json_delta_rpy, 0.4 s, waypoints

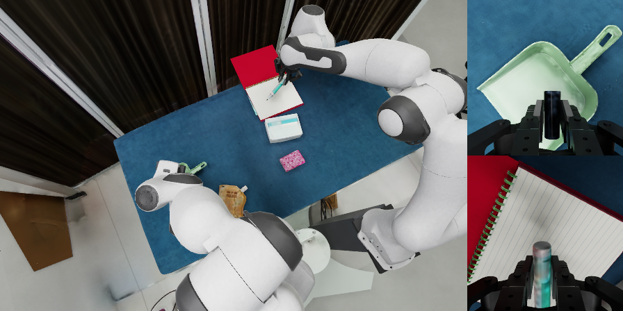R 683 -165 83, -10 19 -98, -89 -46 0, 15. L 453 383 79, 28 -19 -94, -56 -83 0, 15. Camera 169 281 1135, 27 -11 -96, -40 -92 0

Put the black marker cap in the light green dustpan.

{"right": {"position": {"x": 2.0, "y": 1.9, "z": -36.8}, "rotation": {"roll": 0.0, "pitch": 0.0, "yaw": -0.1}, "grip": 0.00}, "left": {"position": {"x": 3.4, "y": 2.6, "z": -39.6}, "rotation": {"roll": 0.2, "pitch": 0.1, "yaw": -0.1}, "grip": 0.00}}
